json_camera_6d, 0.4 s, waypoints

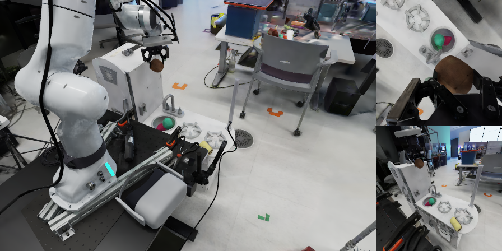R -168 -322 1217, 2 74 67, -96 19 -19, 64. Camera 984, 0 -74 -67
{"arm": {"position": [-0.168, -0.322, 1.217], "rotation": [0.271, 0.645, -0.714, -0.963, 0.194, -0.189], "gripper": 0.064}}

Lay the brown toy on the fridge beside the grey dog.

{"arm": {"position": [-0.306, -0.421, 1.202], "rotation": [0.053, 0.670, -0.740, -0.999, 0.034, -0.042], "gripper": 0.024}}
